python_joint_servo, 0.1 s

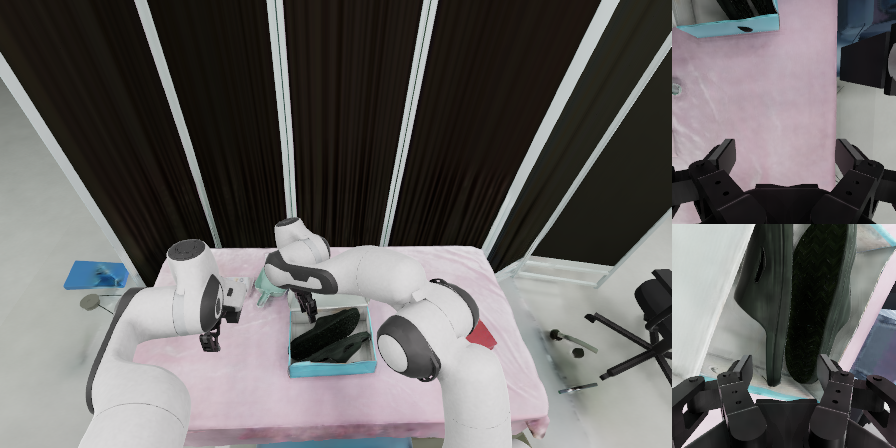R joints 21 33 19 -91 -6 101 56, 470 114 175, -33 -16 -93, -81 -46 37, 57. L joints 4 -39 8 -152 6 113 55, 329 327 321, -1 1 -100, -100 3 1, 85. Camera -106 48 1165, 70 -2 -71, 0 -100 2
right.servo_j([0.361, 0.579, 0.332, -1.582, -0.102, 1.758, 0.984])
right.gripper.move(0.057)
left.servo_j([0.073, -0.683, 0.134, -2.655, 0.099, 1.966, 0.961])
left.gripper.move(0.085)

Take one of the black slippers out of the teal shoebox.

right.servo_j([0.391, 0.635, 0.327, -1.501, -0.127, 1.711, 0.997])
